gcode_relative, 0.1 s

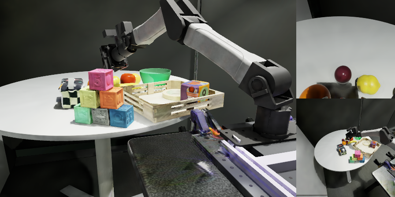R 658 276 93, 81 42 -41, 47 -88 1, 57. Camera -369 356 278, 93 -23 -29, -24 -97 0

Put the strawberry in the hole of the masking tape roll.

G91 G1 X-0.4 Y-0.1 Z-5.7 A-0.2 B0.4 C0.0 S57.2
